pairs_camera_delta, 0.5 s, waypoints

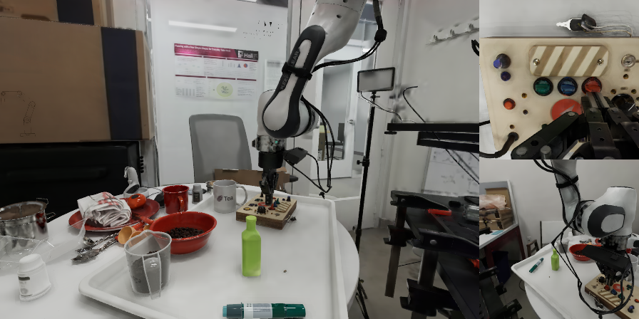R 94 136 746, 0 98 18, -44 16 -88, 0. Camera 322, 1 -98 -18

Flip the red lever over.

position x=+4 y=+1 z=-1 rotation rx=-0.2 ry=+0.0 rz=+0.3
